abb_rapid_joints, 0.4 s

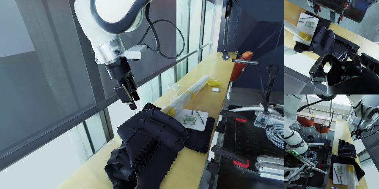R joints 12 42 15 -76 -12 100 0, 610 235 286, -26 -15 -95, -47 88 -1, 64. Camera 318 568 515, 56 -72 -41, -81 -58 -9
MoveAbsJ [11.7,42.1,14.6,-76.1,-12.3,99.8,0.2], vmax, fine, tool0;
g_MoveTo 64.4;

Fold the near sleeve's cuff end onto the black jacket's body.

MoveAbsJ [10.3,41.7,15.7,-77.9,-12.0,101.7,0.0], vmax, fine, tool0;
